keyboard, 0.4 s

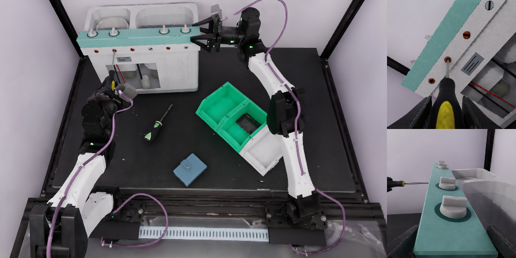R 0 643 716, -100 -3 8, 8 1 100, 57. L -267 676 532, -2 1 100, 57 82 0, 27. Camera 955, -1 88 47, 100 1 0

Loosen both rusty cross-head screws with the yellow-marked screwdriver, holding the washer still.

R> x6 L> d1 x3
